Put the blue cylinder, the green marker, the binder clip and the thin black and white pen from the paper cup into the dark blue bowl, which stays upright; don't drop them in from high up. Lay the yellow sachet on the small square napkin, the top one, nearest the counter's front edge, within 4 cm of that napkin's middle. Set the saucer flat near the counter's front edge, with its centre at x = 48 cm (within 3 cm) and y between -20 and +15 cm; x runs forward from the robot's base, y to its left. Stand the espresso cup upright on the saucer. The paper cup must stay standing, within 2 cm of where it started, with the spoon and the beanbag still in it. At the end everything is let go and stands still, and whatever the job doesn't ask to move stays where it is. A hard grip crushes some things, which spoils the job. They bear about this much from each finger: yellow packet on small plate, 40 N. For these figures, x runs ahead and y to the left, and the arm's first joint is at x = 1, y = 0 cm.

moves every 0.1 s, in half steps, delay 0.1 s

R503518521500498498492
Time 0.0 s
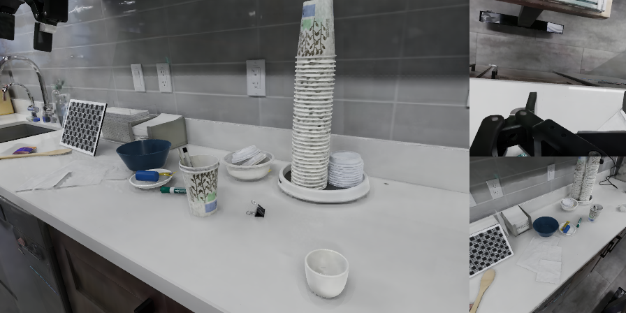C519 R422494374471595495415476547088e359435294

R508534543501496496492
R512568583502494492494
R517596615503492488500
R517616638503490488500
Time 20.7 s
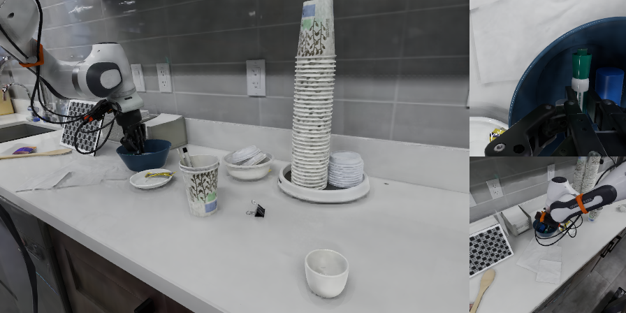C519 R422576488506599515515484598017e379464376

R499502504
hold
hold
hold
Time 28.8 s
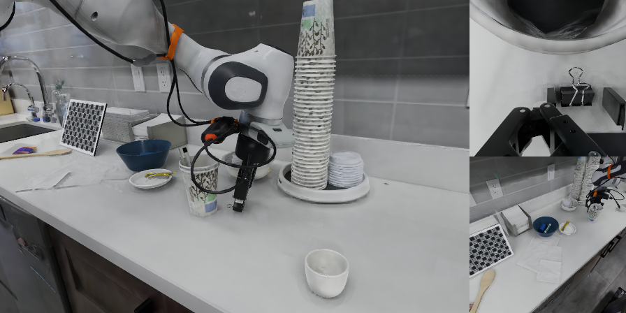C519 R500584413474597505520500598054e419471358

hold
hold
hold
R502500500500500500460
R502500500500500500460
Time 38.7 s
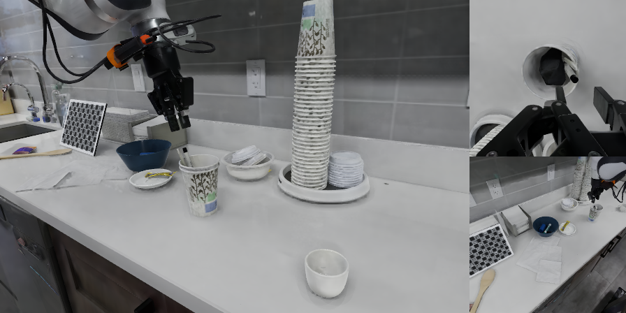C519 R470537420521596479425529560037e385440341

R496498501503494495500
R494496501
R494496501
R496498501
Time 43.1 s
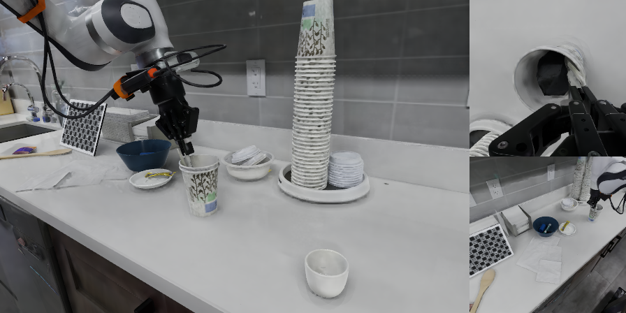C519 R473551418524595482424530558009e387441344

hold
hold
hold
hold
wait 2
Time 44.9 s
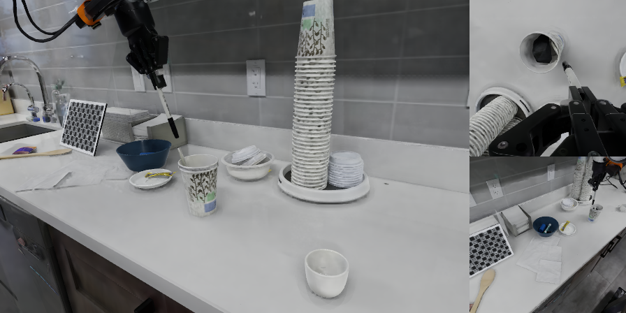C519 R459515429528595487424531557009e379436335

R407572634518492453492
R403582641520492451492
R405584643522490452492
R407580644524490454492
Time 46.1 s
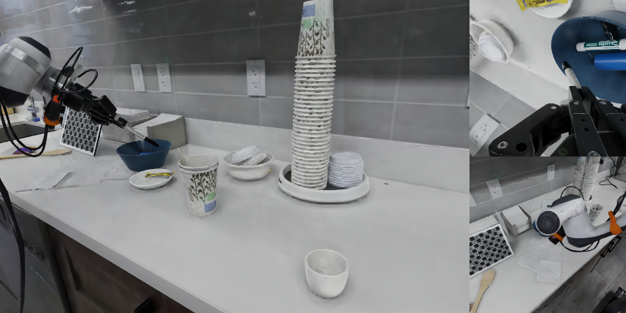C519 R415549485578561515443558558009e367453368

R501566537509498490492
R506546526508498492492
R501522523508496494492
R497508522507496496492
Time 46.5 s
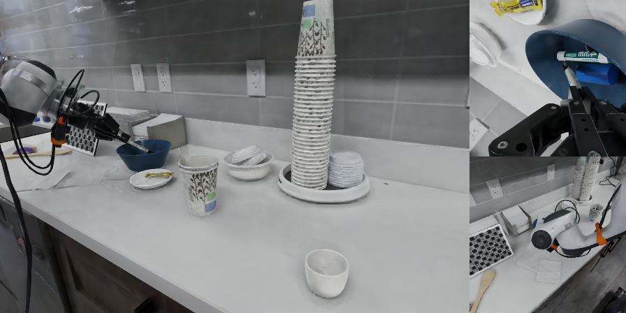C519 R415561488580558515446560559009e366461375

R493500521507496496492
R493498519507496496492
R492500517507496496492
R492500515507496496492
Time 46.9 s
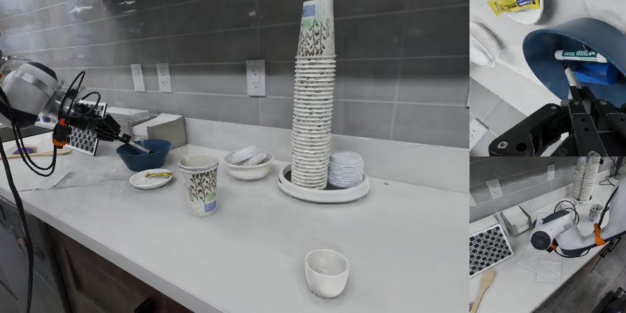C519 R415561489580558515446560560009e366462376

R493502513505496497492
R495502511
R498502508
R501500504
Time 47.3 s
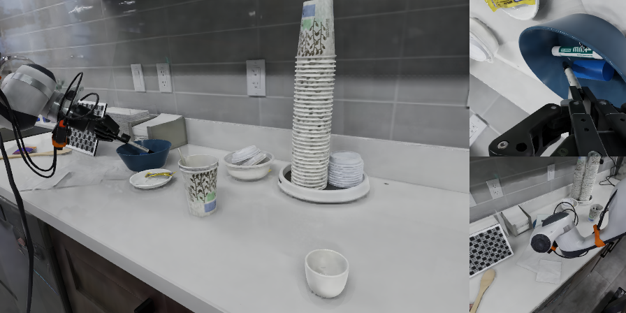C519 R414561490581556517447559560009e365462376

hold
hold
hold
hold
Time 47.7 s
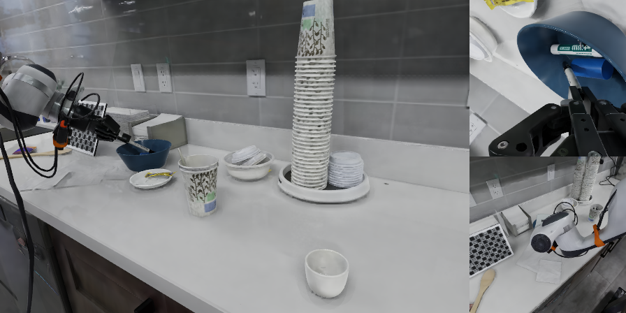C519 R414561491581556518446559560009e365463376

hold
R499500498500500500522
R499500498500500500522
R482488491500500500521
R465474485500500500511
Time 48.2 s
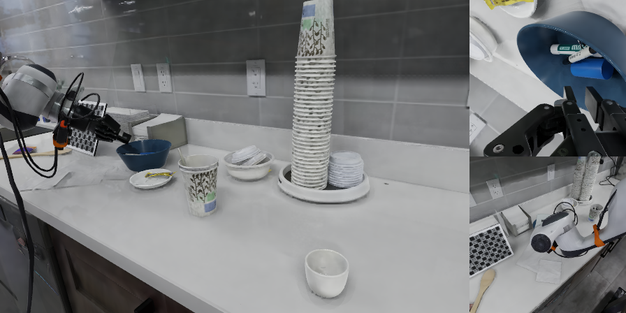C519 R414561491581556518446559560024e365462376

R471474476506510510507
R482474463512522517505
R515486438520542534505
R540496421527556548500
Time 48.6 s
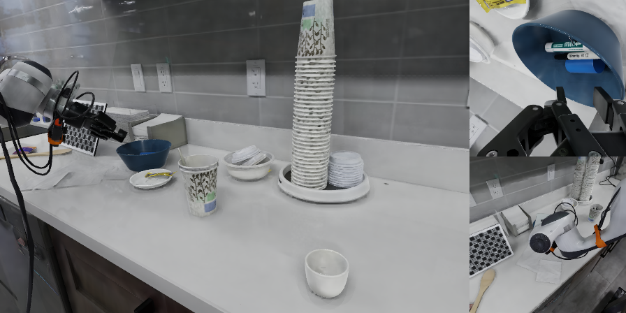C519 R410559491579559518446553566036e365461375

R559504410531564557500
R566508407536566562500
R562512406540568565500
R556512407540568565500
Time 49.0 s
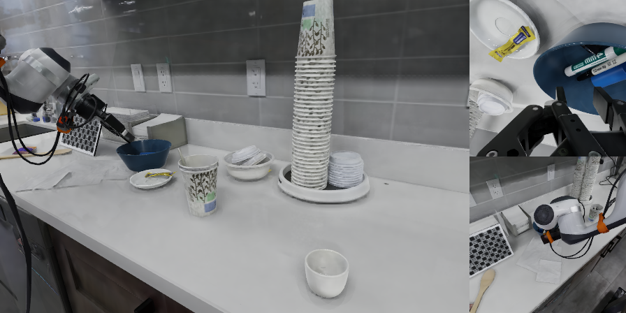C519 R421560482565576506460527588036e371457371

R548512407540570565500
R543510410541570566500
R539510411542568564500
R538508413540568563500
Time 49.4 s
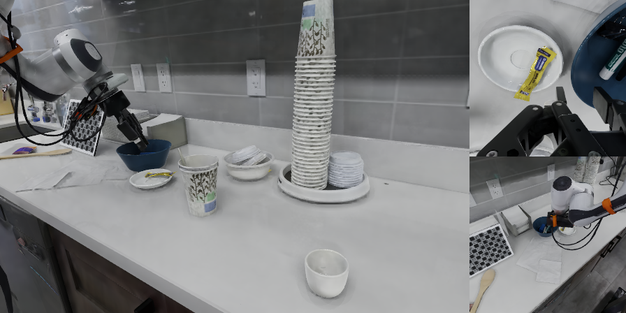C519 R433563471539592505490499600036e381451363

R530506421536560556500
R522502429531552551500
R507500446523538539500
R496498458519526530500
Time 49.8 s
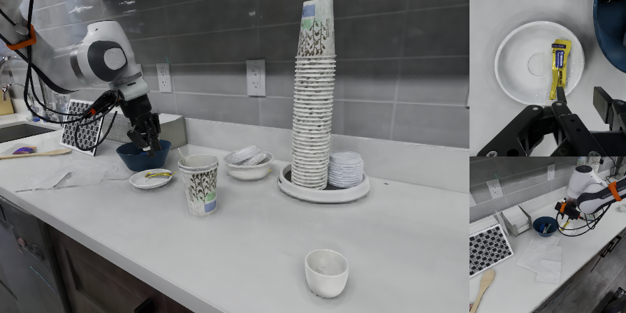C519 R442565461516598514526482595036e388448356

R484494473512514519500
R478494482507504512500
R474492487504500507500
R476492490502498507500
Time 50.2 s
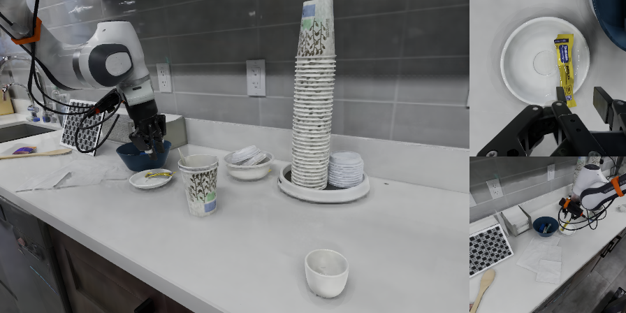C519 R444565458510598518536480591036e389447353

R478492488502498507500
R482492487502498507500
R487492486
R492494490
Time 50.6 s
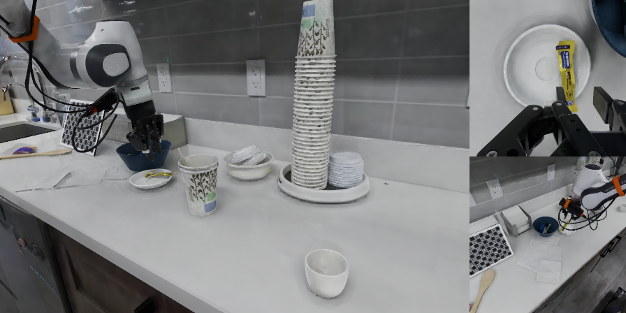C519 R442565458508598519536479591036e389446353

R496496493
hold
hold
R500504502
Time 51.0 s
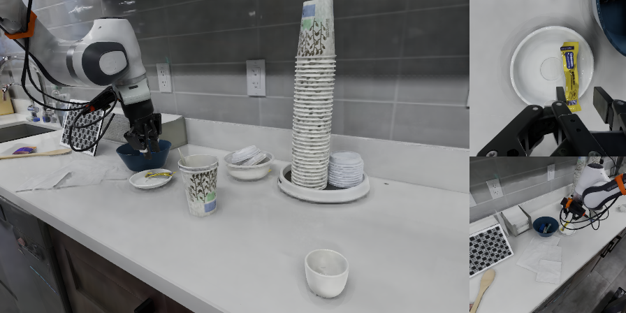C519 R441564456507598519536479591036e389445351

R501502502
R501502504
R503502505
R503502505
R503502505
R503502505
R503502505
R503502505
R503502505
R503502505
R503502505
R501502502
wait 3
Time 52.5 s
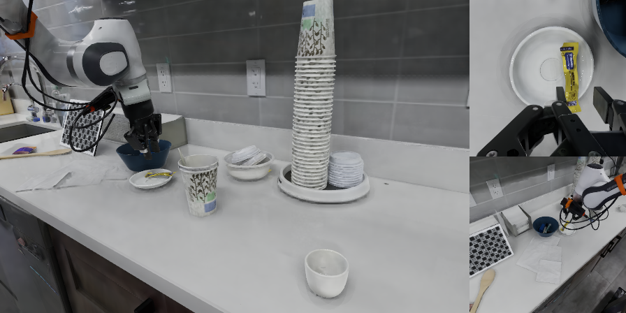C519 R441564457507598519535480591036e389446352

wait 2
R502522509500496498500
R504546516500492498500
R507572522500490498500
R510588527500490500500
R508580527500494500500
R507564522
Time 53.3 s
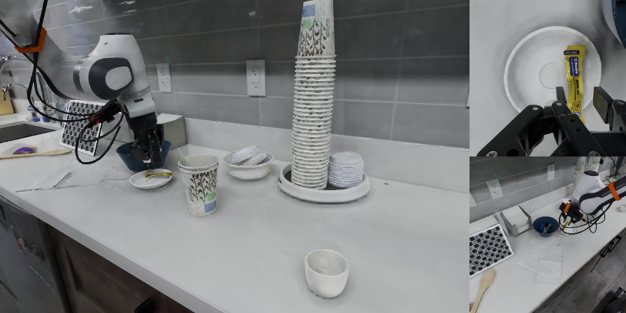C519 R442574459506598519532480593036e391449356

R504542516
R500526508
R499510506
R499502504
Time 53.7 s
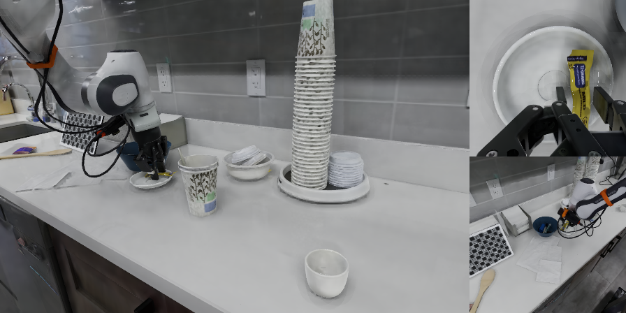C519 R442581460506598519532480593036e394454360

R499498504
R497498503
hold
hold
hold
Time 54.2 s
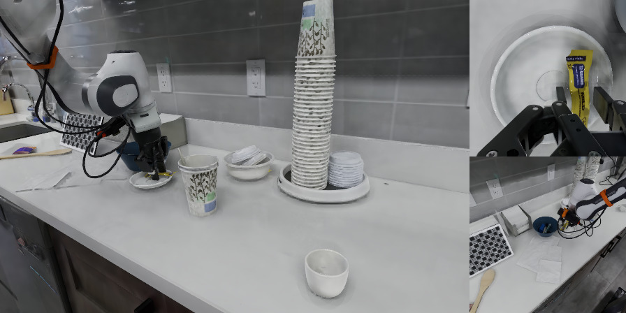C519 R443581461506598519531480593036e394454361

hold
hold
hold
hold
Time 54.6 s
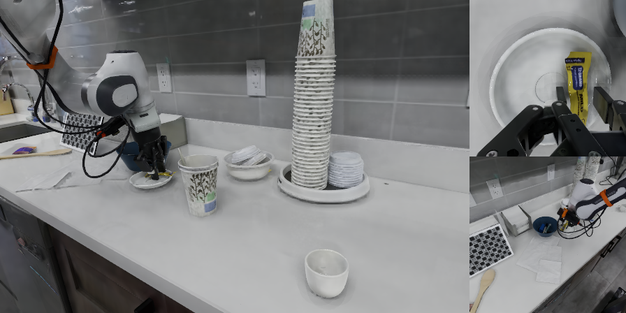C519 R442581461506598520531479593036e394454361

hold
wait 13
R500498498500500500465
R500498498500500500465
R500498498500500500469
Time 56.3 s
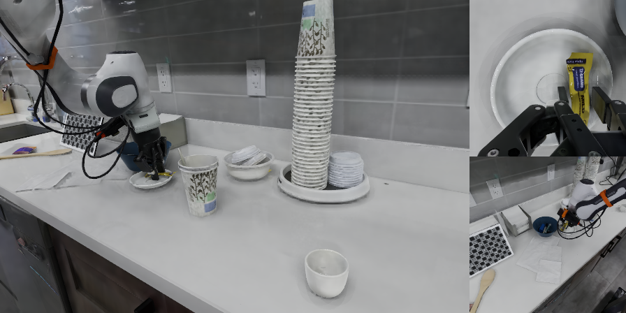C519 R442582461506598520531479593027e394454361

R500498498500500500478
R500498498500500500484
R500498498500500500485
R500498498500500500485
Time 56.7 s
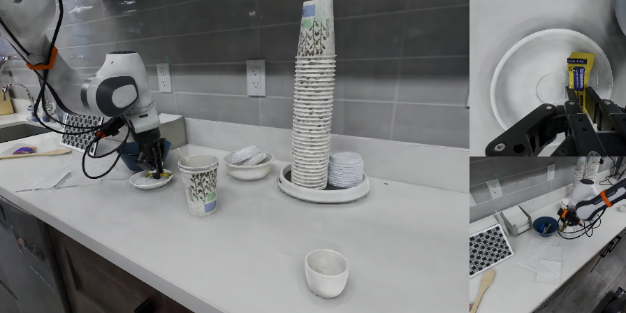C519 R442582461506598520531479593015e394454361

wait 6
R495476495
R490454489
R461450484500494500490
R429456478498488500490
R378472470496482501490
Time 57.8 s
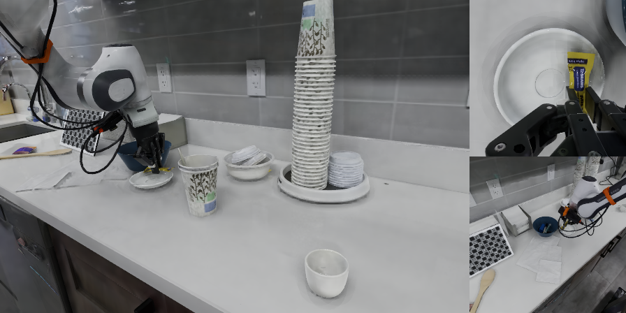C519 R441577460507597521530478593015e392451358

R341486467496476501490
R321494464496472501490
R319494464498472500490
R323494467500472498490
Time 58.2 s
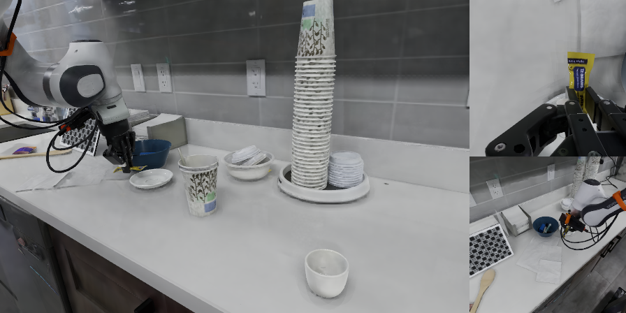C519 R418575457503598520518480596015e384445353

R326492470500472498490
R329492485500472498490
R331492500500474498490
R335492527501474496490
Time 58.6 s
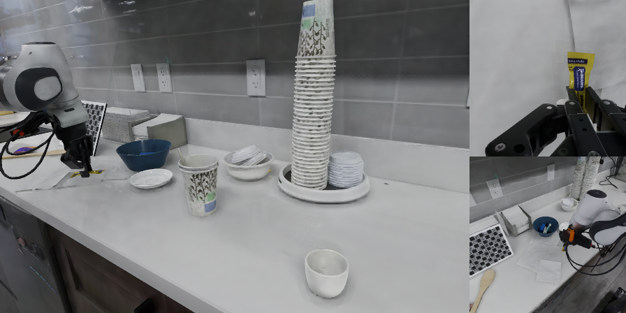C519 R390575453499598520502480598015e377441349

R340494549501474496490
R353496569501476496490
R365500586500478498490
R396514586498484500490
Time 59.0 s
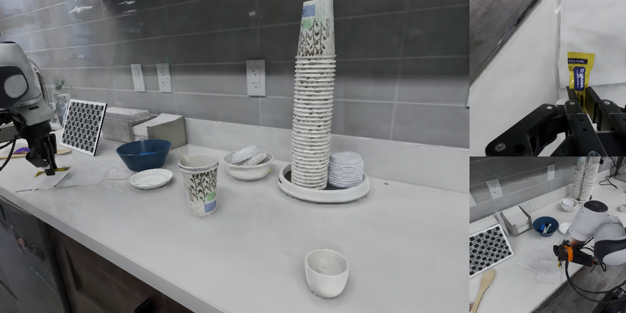C519 R365572457497598521487478597015e371441350

R419530579496488499490
R455548559496494499490
R479558544
R494554533
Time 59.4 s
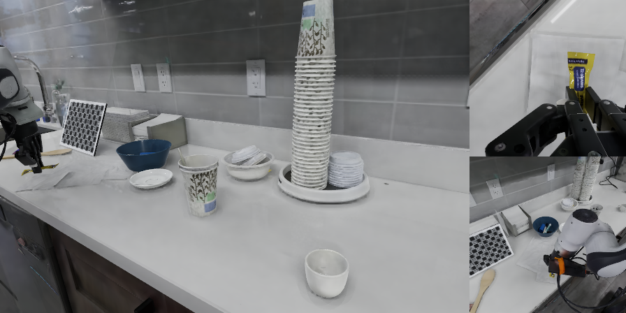C519 R353575464494598521479478595015e369444356

R499544531
R499530529
R499518529
R498510526
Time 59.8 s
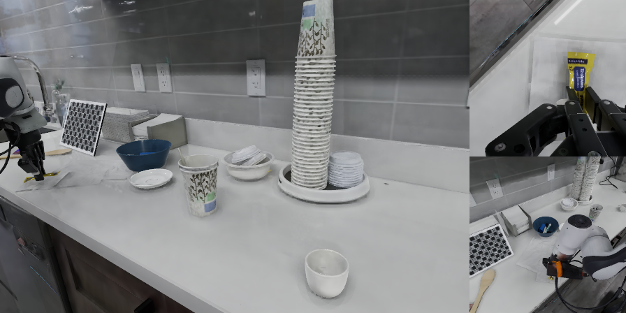C519 R352580465494598519479480596015e369447360

R498508526
R498508526
R498508524
R497510522
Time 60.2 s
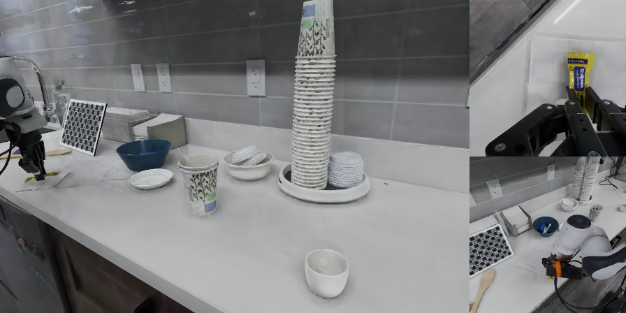C519 R353580466495598520479479596015e369448360

R498510516
R500506508
hold
hold
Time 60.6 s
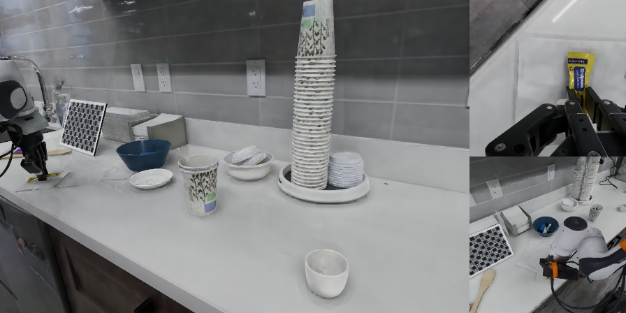C519 R352582468495598520480479596015e369449363

R501496496
R499496496
R499496496
R501496496
R501496494
R501496494
R501496494
R501496494
R501496494
R501496494
R501498494
R501500494
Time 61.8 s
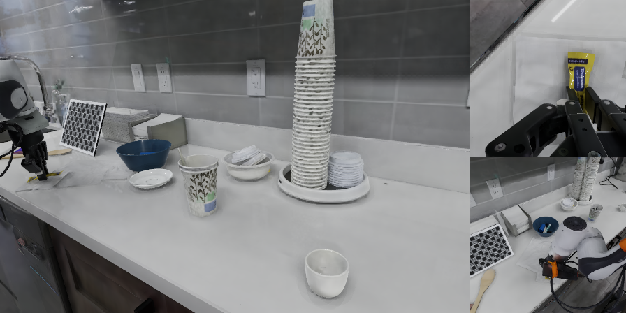C519 R352581469495598521480479596015e369449363

R501500494
R501500494
hold
hold
hold
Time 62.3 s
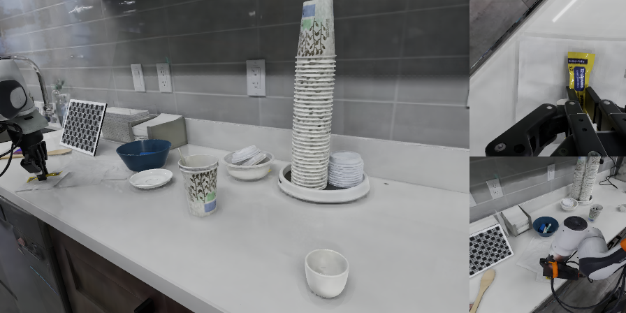C519 R352581468495598520480479596015e369449362

hold
hold
R500500502500500500522
R500500502500500500522
R500500502500500500521
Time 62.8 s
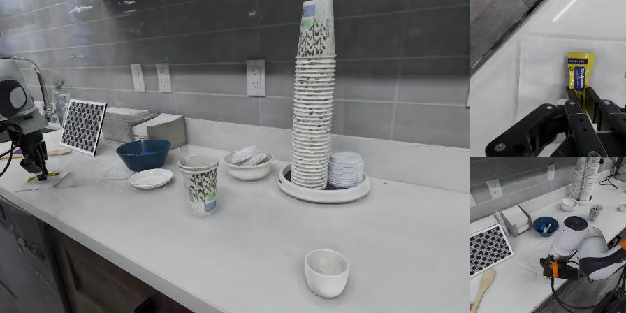C519 R352581468496598520480479596020e369449362

R500500502500500500512
hold
hold
hold
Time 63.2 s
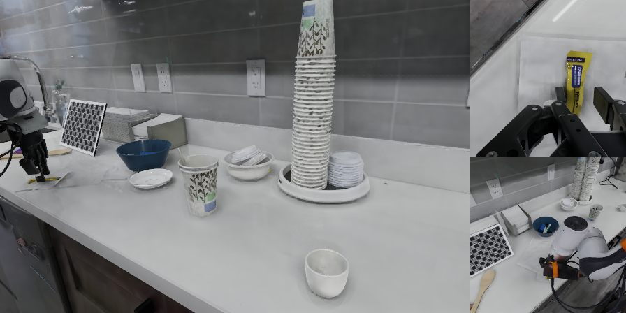C519 R352581468496598520480479596037e369449362

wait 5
R504482501498500500487
R508464500499498498487
R534462494491482487490
R559468488485464478500
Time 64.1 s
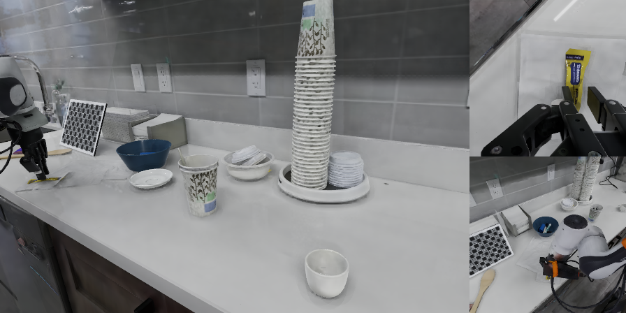C519 R353579468497598519479481596024e369448361

R591478481475444467500
R612488480470432462500
R624494481467426459500
R628496482465424458500
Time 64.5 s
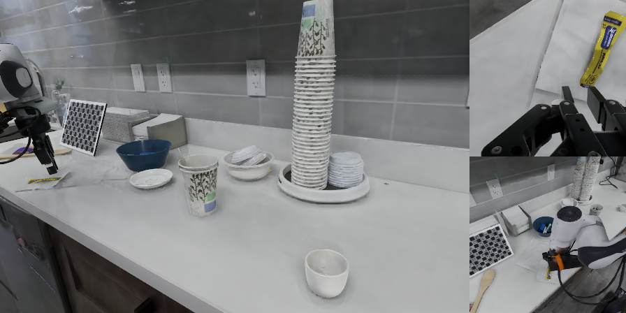C519 R366575464511599507454499589024e370447359

R626500484463422458500
R621502485463420458500
R618506488463420458500
R618508488461420457500
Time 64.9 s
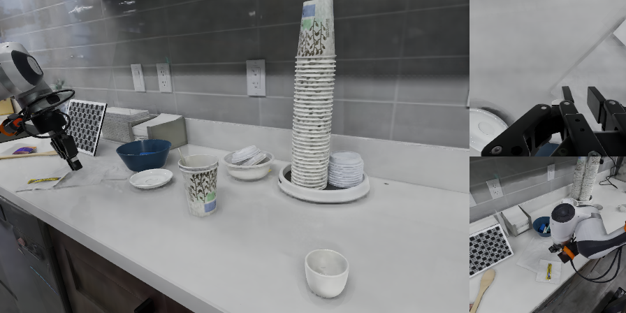C519 R387572459534594497428528563024e371447359

R614510487461422459500
R611510486461422459500
R595512484464430464500
R580512485466438469500
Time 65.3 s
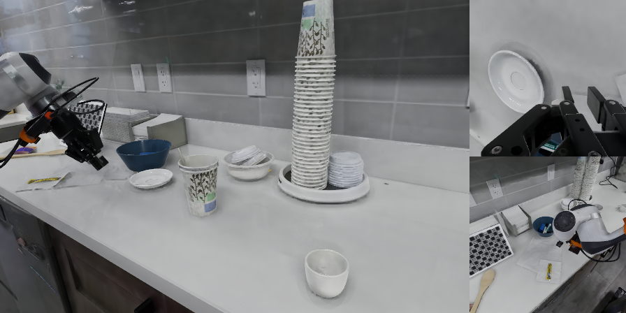C519 R407570457556583498421555527024e372447360

R552514488474452479500
R533514492479462486500
R511516497487474495500
R496516499492480500500
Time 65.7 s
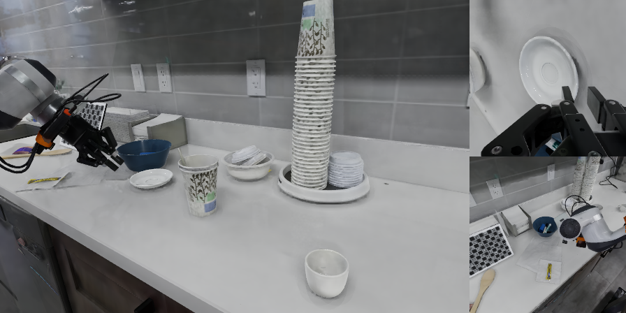C519 R418570454567574501426567504024e373447360

R489516503495486503500
R485516502495488503500
R484516504497490503500
R487516503497490503500
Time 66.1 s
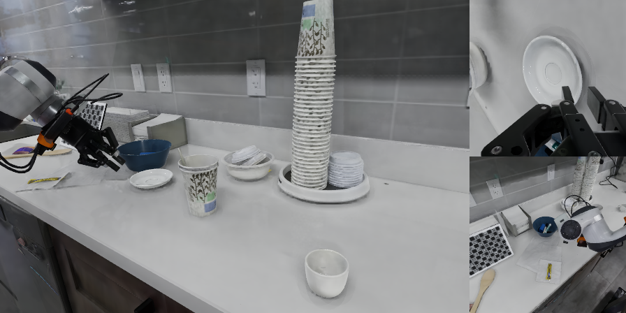C519 R418570454568573501427568500024e373447360

R489514503497492503500
R494510501497494503500
R498506501
R500504502
